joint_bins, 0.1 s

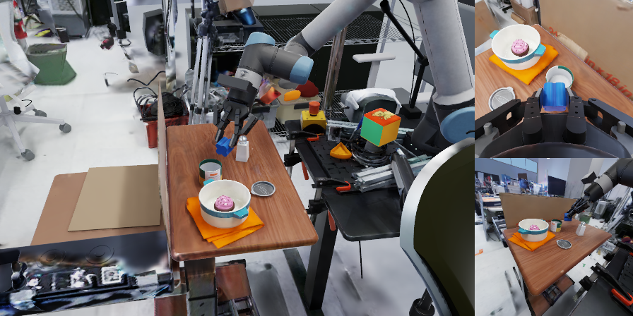R joints -202 -62 109 -150 -53 -71, 667 34 112, 39 49 -78, 79 -61 1, 34. Camera 758 949 675, -11 -82 -56, -99 12 2

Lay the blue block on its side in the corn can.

127 129 128 125 131 130 0
